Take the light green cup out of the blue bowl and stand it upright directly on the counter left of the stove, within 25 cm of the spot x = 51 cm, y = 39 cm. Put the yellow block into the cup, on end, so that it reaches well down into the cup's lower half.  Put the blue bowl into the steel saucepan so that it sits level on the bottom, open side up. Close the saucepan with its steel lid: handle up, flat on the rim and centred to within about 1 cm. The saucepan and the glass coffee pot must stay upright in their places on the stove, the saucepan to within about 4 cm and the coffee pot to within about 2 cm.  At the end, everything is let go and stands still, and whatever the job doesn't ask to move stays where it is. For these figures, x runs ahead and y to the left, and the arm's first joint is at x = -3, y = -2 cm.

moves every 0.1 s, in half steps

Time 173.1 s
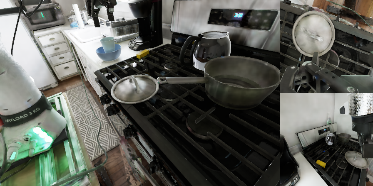C537 R458526394504593465421525556088e387427327

R493506527503510503492
R488512555506520509492
R476522604512540515476
R470530645516552523482
R467538672519562526471
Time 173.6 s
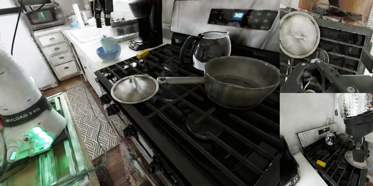C537 R454529407491596472432515571063e394427333

R469542684520566528481
R469542686518568528485
R469540686518568528495
R469538684518566528490
R466538681518566528495
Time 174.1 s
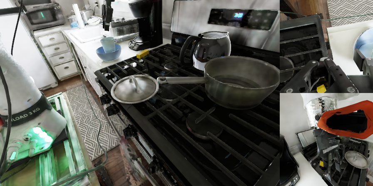C537 R447537439467594495466494594040e410429347

R463544655515556525494
R462552628511546520500
R465554584506528513500
R468552552502516506500
R479532530501510504500
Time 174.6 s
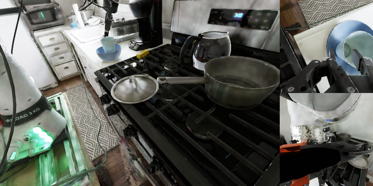C537 R441548457458591508488486598037e419434356

R487512520502506501500
R493500512
R496494509
R496494509
R496494507
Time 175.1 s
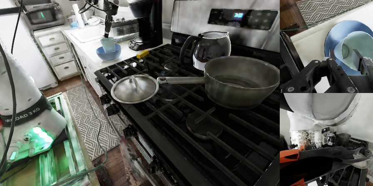C537 R440549458458590509489485598037e420434357

R495496505
R495496503
R496496501
hold
hold
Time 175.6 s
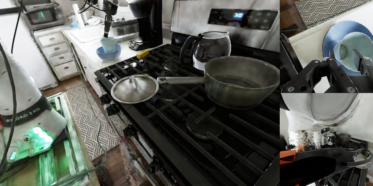C537 R439549459458590510490485598037e420434357

hold
hold
hold
hold
R501502496
R499502496
R501502496
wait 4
R501522504499504504500
R500546506499506511500
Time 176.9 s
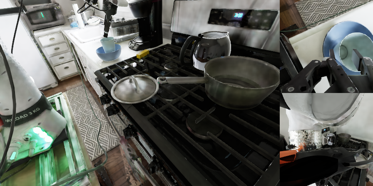C537 R439549459457590510491485598037e420434357

R496564509499506511500
R493576514499504511500
R488574518500502508500
R482568519
R484546519
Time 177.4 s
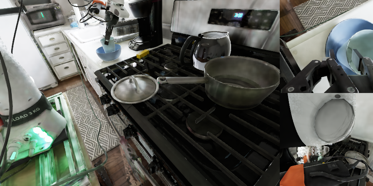C537 R437560459454588510496487599037e424437361

R486528518
R492514517
R496508516
R497508513502496501464
R497508513502496501464
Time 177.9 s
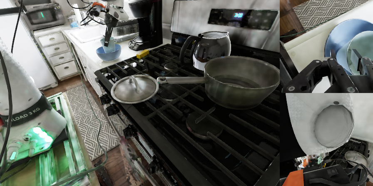C537 R436562459454588510495486599029e425438362

R499508511502498501467
R501504510502498501476
R502502508500500500486
R501500504500500500495
R501500502500500500495
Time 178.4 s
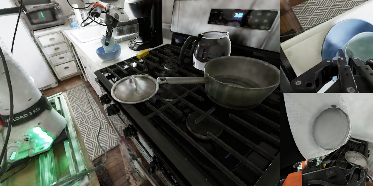C537 R436563461453588511494485599006e425438363

R500500500500500500495
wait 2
R499470498
R499442498
R501392498
R499348490
R533344483496504501495
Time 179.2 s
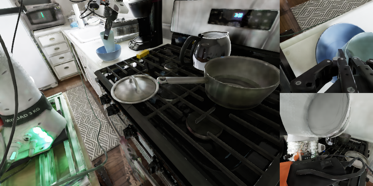C537 R437551464453588512493483598006e424437361

R565358479496508499495
R613408474494512500495
R648454473492512502495
R667492474490512503495
R671514481493512504495
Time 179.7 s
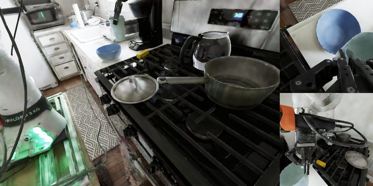C537 R459536462456588516500482598006e425436358

R636550490493508504495
R602578493493502504495
R555602496493498504495
R526614497494498502495
R514600498
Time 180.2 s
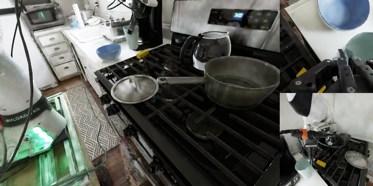C537 R474552461453587515504485599006e438445364

R512584497
R509560494
R506544492
R506524490
R505510488
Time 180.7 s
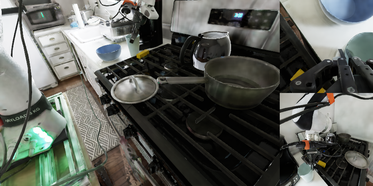C537 R474564462453587515504485599006e442450367

R507502488
R507500488
R507500488499498496531
R505500488499498496531
R503500489499500498529
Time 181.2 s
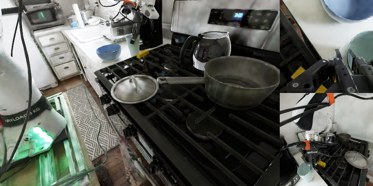C537 R475564461454588515503485599022e442449367

R500498492500500500519
R496496493500500500510
R495494497
R496494499
R496494499
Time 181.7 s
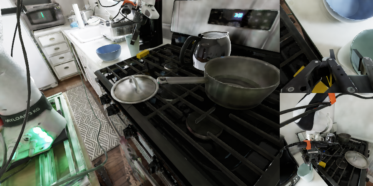C537 R475564460455588514503485599037e441449367

R498498501
hold
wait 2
R510470499
R520440497
R533400483500504484500
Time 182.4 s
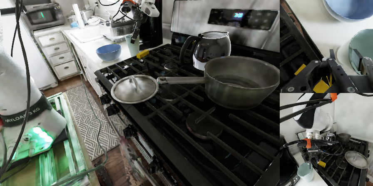C537 R477560460456589515503484599037e439447365

R539368467498506468500
R535368447496506447508
R526382433495506433508
R505430424499494426509
R489470420503482427500
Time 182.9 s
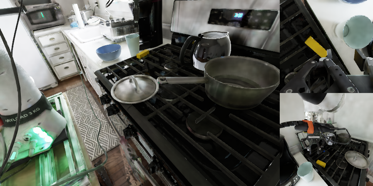C537 R485540454490598517495483598046e423435354

R478514419506470430500
R474540418507460434500
R471558421509452440500
R466564426507446442500
R468558436507448448500
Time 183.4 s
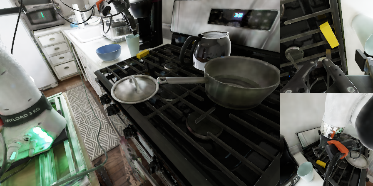C537 R481548442525593525462486591047e409428344

R470552444507452455500
R478536458506464467500
R484526471504474476500
R491516484504482482500
R496510493505488486500
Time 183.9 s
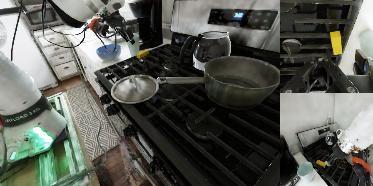C537 R476556433536586535439494579047e409428342

R502510499505490488500
R508508506505492488500
R514510513505492488500
R518512520508492490500
R524522527508490490500
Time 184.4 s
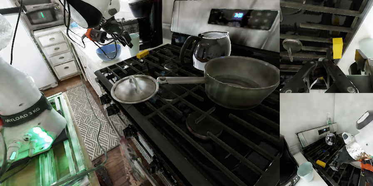C537 R474559429540583538432499573047e411429343

R529532532507490488500
R541542543508494490500
R549548557509498494500
R542536557508502498500
R534522551508502498500
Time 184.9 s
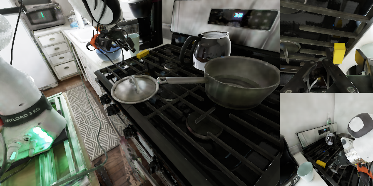C537 R476566430541582541429501570047e419431346

R528510542508502498500
R526500536507502496500
R526494534507502496500
R525492533507504496500
R519496526505502497500
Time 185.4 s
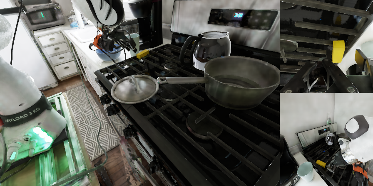C537 R478566434542580542429500570047e423432347

R514500515
R508504506
R504504499
hold
hold
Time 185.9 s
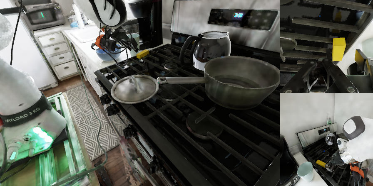C537 R480567435542580543429500571047e425433348

hold
R498496499
R499496498
R499496498
R499496498
R499496498
R499496498
R508516508
R518536520
R522552529500498500500
R524564537
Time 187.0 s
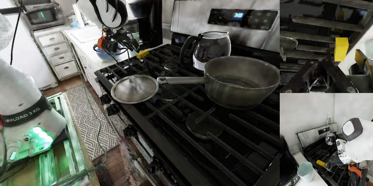C537 R482569436544579542430501571047e428434349

R523568539
R523568539
R515552533
R509536525
R503522518
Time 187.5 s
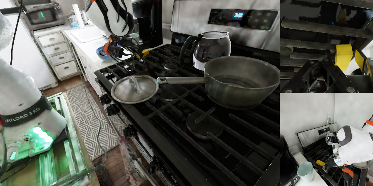C537 R485577440543580543430499571047e437439352

R501514512
R501510510498494499460
R498510509498494499460
R498512507498496501460
R499510504498498501466
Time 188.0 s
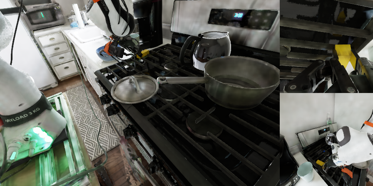C537 R485577442542580543428500570027e438440352

R501508502500500500473
R499508498500500500474
R499508496498500501474
R499508496
R499508496
R499508496
R499508496
R499508496
R499508496
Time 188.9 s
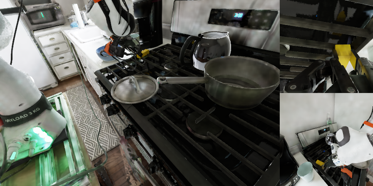C537 R485577442542579544428500569027e438440353

R499508496
R499508496
R499508496
R499508496
R499478496501504504490
R499448496501506504490
R498418501502518508490
R499390502505526511490
R495382505509538512490
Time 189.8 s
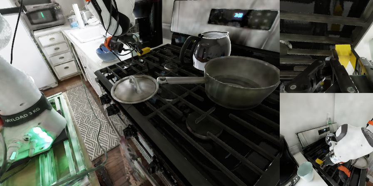C537 R487572444542582539436496577027e435439352

R492388502512546513490
R487400499513554517490
R488410495513560519490
R492414494511566520490
R493414496511570520490
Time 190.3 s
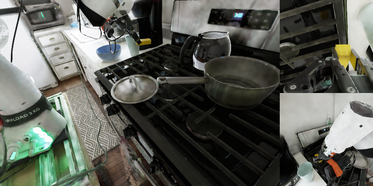C537 R486559448541586529470482594027e424433350

R491412505511570524490
R488410509510568530490
R491408521508562537490
R494406533508558544490
R495408545506546554490
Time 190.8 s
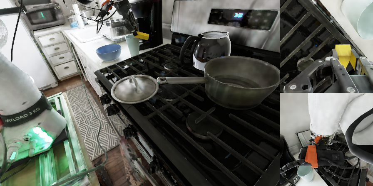C537 R484548451527595517517478596027e418431350

R494412555506538562490
R495420568506524569490
R496430578508516575490
R502438584511508578490
R507440587511506580490
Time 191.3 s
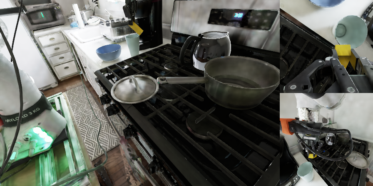C537 R479537460485598515538492592027e427436354

R508448583513504571490
R508454577512504561490
R504474563511502543490
R498486548509502527490
R499484533507502512490
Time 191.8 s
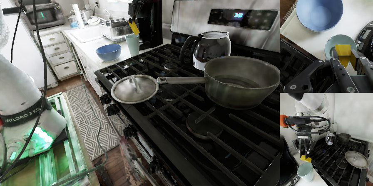C537 R478538469456588517540502592027e443447361

R502472522508504506490
R504462514507504502490
R509458510506504500490
R508458506506504498490
R510460506504504499490
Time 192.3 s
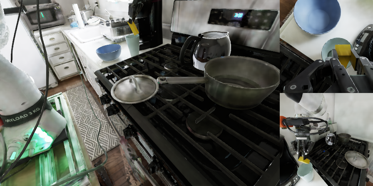C537 R478538471454587519540501592027e445449361

R506466500
R505476497
R502486493
R498494494
R497500497
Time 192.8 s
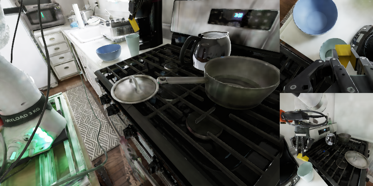C537 R479533472454587521541500591027e445448361

R495504497
R497506497
R497506497
R499504496
hold
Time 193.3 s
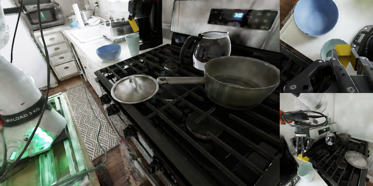C537 R478534471454587520541501591027e444448361

hold
hold
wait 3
R502502501
R503502503
R480514511
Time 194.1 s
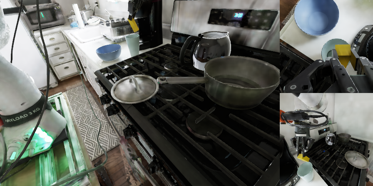C537 R478534471454587520541501591027e444447360

R458526522
R454560523
R458586522
R473604515
R489614511
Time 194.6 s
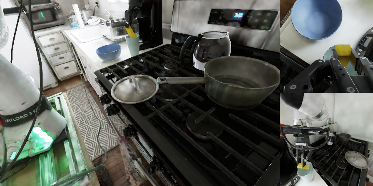C537 R472546472455587520542501591027e444448362

R499606513
R506596513
R506580515504496499490
R506570515504494499490
R504550515503494497490
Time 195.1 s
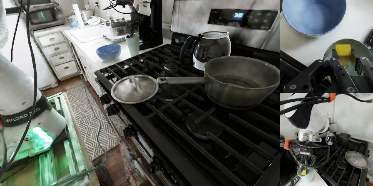C537 R471560472454586520544502590027e448452364

R504532515503494497490
R504520514503494497490
R506514513503494497490
R506512513503494497514
R505512511503494497509
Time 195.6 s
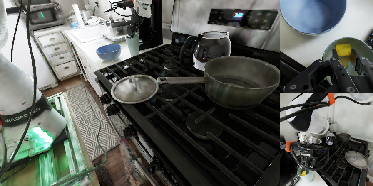C537 R471562473454586521543501590030e448453365

R503512512501494498509
R503510510
R505506509
R504502507
R505500503
